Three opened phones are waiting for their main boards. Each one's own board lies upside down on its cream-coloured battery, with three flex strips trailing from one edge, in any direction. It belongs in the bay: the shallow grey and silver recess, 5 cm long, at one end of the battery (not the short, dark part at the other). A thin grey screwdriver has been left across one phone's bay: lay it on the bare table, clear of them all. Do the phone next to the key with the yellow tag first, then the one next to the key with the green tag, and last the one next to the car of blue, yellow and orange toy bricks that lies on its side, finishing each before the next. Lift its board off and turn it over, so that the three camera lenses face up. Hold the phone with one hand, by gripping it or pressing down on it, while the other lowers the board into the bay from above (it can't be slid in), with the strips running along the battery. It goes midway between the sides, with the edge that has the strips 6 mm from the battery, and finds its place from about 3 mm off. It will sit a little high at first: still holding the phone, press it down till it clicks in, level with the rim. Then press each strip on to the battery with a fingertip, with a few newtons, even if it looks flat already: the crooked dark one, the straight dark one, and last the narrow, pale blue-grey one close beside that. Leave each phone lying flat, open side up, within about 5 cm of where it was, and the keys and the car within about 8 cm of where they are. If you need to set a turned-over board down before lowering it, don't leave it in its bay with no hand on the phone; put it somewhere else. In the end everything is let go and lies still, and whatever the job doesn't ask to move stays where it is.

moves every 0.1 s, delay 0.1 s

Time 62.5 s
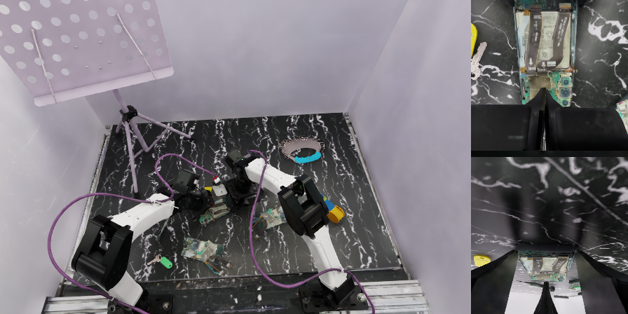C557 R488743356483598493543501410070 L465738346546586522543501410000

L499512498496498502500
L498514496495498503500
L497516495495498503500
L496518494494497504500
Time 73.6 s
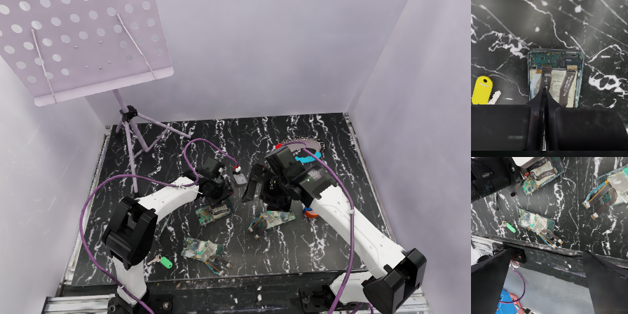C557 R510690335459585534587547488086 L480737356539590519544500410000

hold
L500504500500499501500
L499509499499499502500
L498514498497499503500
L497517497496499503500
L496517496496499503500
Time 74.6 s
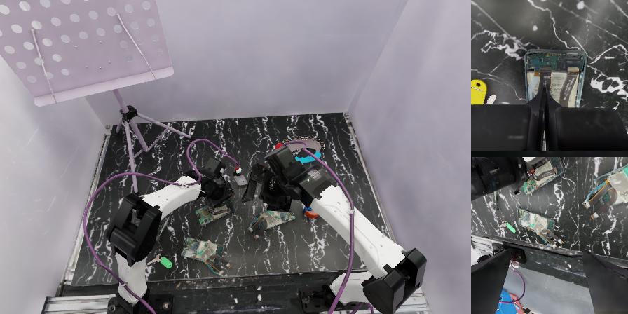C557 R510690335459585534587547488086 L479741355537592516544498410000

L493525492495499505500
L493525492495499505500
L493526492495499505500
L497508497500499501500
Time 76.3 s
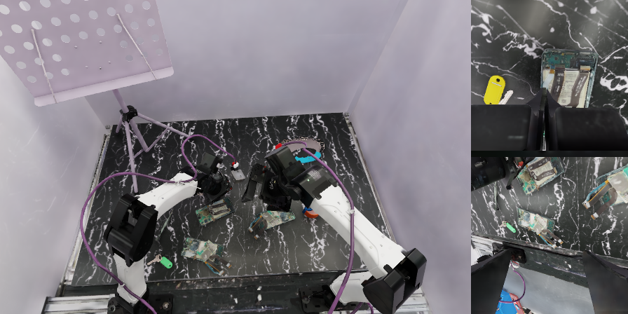C557 R510690335459585534587547488086 L478737359538590520545501410000

hold
hold
hold
hold
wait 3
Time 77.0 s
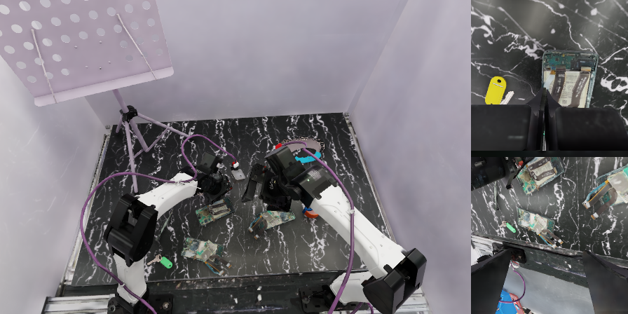C557 R510690335459585534587547488086 L478737360539590520544501410000

hold
L499501499
L498501499
L498501499
L498507497498500502500
L498513495496500502500
L497517494495500503500
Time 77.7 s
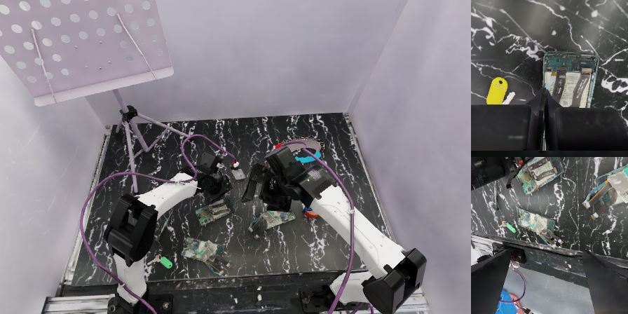C557 R510690335459585534587547488086 L478737360539590521544501410000

L495519494495500503500
L496517493495500503500
L495515493495500503500
L495518492495500504500
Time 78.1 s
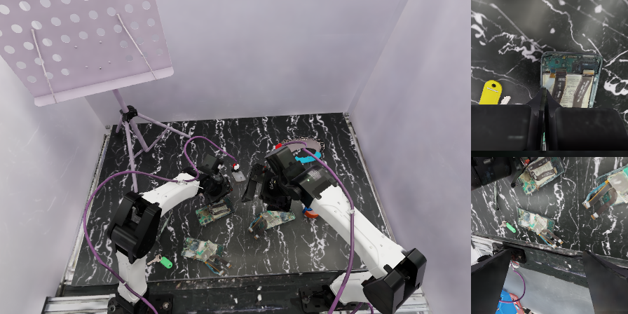C557 R510690335459585534587547488086 L478741359537591518544500410000

L494521491494500504500
L493525490493500505500
L492529489492499506500
L492528489492499506500
L492527489492499506500
L495516493495499503500
L498504497498500501500
L497505497
L498505496
L498506496
L498506496
L497506497
L497506496
L498506496
L498506496
L498506496
L498506496
L498506496
L498506496
L498506497
R497494498505496500500 L500499499500500500500
R493489497510492500500 L502492502502500499500
R479490490515483499500 L503481504504500497500
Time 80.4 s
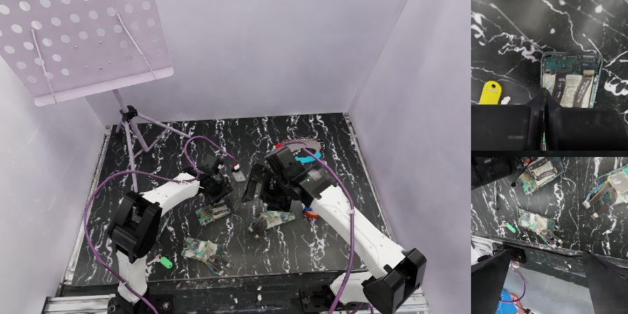C557 R510689335458584534587547489086 L478741359537591518544499410000

R467491485520476497500 L503471505506500496500
R455503480520470494500 L504462506508500494500
R449515479518469491500 L505454507510500493500
R447530481515470488500 L500444506509498494540
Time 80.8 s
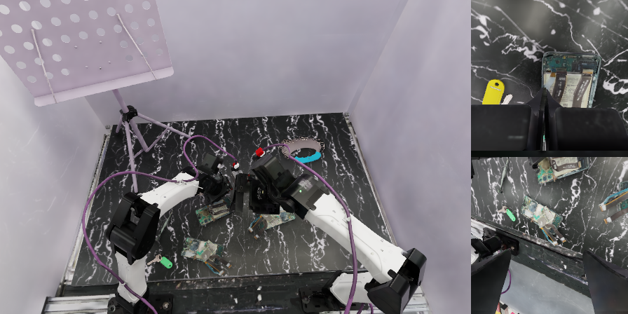C557 R499687327450580534587547517086 L478738360539590520544501410000

R446542483513472486500 L494438505507496495540
R447548485513474485500 L485438503504494497540
R449547486513475486500 L478438504503492497539
R451549488514476487500 L473446503501490498536
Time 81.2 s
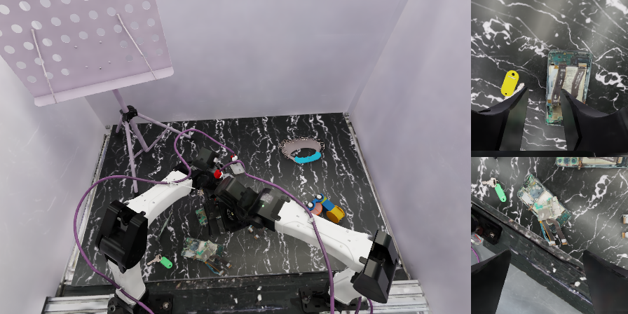C557 R482700318452584525582533546086 L478724361542587527545505411047

R453552490514477488500 L472455501500489498523
R462555494512481488500 L479466498499490498500
R470556497509485487500 L485474497499490498500
R482549503506491488500 L490478498500492498500
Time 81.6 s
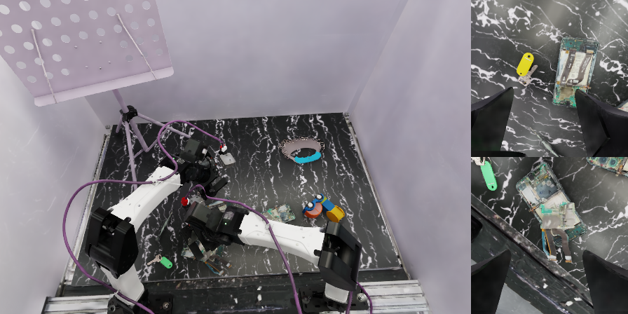C557 R469718311459589521573518566086 L472715362541586530551505414077

R490542506504495490500 L493480500501494498500
R498530506503497492500 L494480501502495499500
R500521505503498494500 L495480502502495499500
R500511504503498497500 L495480502503495499500
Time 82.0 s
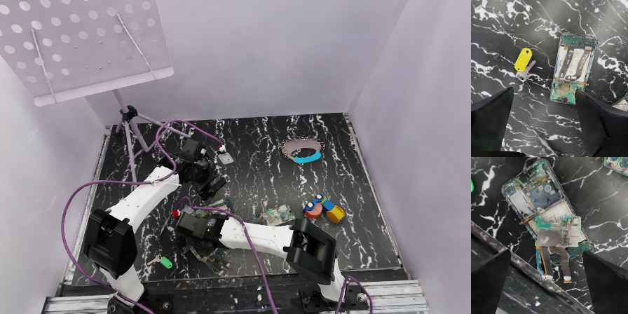C557 R467732311467593519571510570086 L471715361540587529553504415077

R499505504503498498500 L495480503503495498500
R499503504503498499500 L496482503503496499500
R500503503503498498500 L496488503502497499500
R500503503503499498500 L497496502
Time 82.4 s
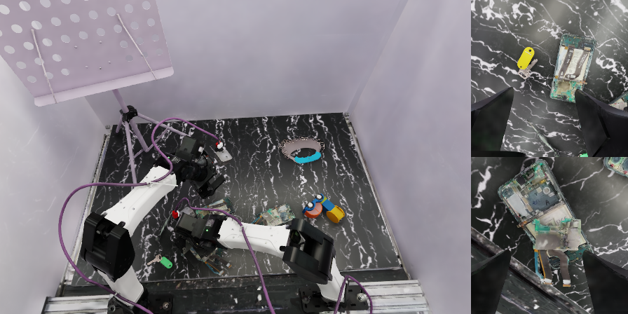C557 R466733311468593520571510570086 L470710362541585532556505417077

R501503503503499498500 L498503500
R501503502503499498500 L498505499
R501503501 L499505499
L500505499
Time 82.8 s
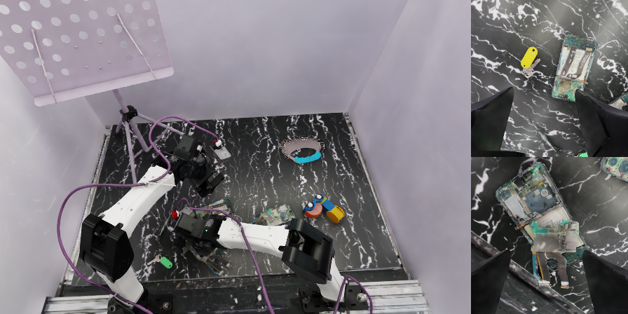C557 R466733312469593521570507571086 L470709362540585533557505418077

L500504499
L500504499
L500504499
L500504499
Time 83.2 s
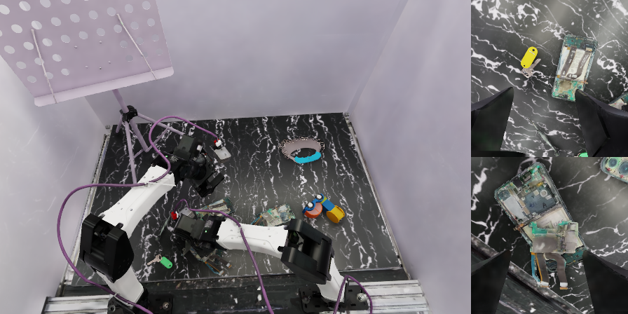C557 R466734312469593522570506571086 L470709362540585533557505418077

L500504499
R502506499499500499491 L500504499
R503513499498500497491 L500504499
R504518498497500496493 L500504499
R505521498497500495500 L500504499
R505517498497500495500 L500503500
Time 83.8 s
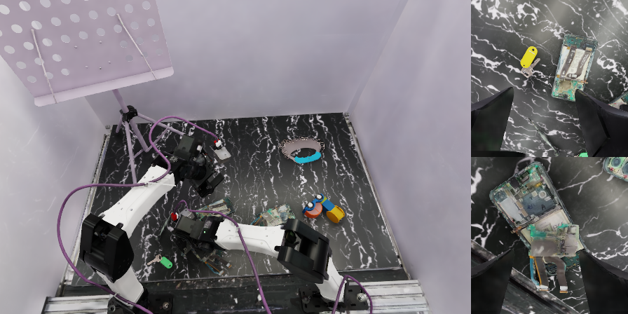C557 R466737312471593521570505571078 L469709362540585533557505418077

R504513498498500497500 L501502500
R504511498498500497500
R504510498498500497500
R504511498498500497500
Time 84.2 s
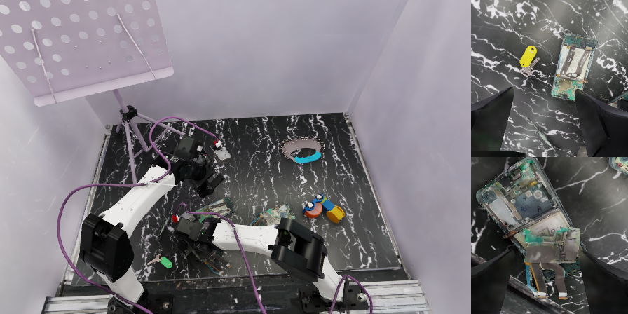C557 R467740311475595520570503571078 L469709362540586533557505418077

R505512498498500497500
R504508498
R503505498499500499500
R503505499
R503505498
R503505498
R503505498
R503505498
R503505498
R503505498
R503505499
R503505498
R503505498
R503505499
R503505498
R503504499
R503505498499500499495
R503504499499500499495
R503504498498500499490
R502504497498500499490
